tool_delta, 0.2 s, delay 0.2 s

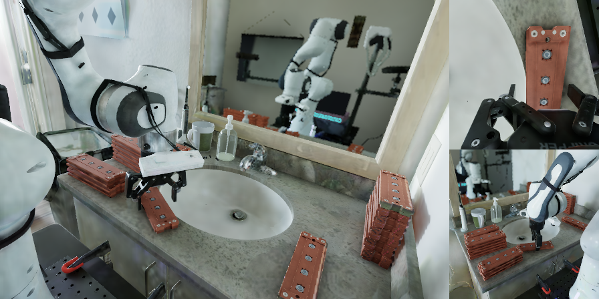R -137 390 520, 0 100 0, -85 0 -52, 88. Camera 401, 4 38 92, 99 -11 0

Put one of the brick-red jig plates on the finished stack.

R500505500501500500446
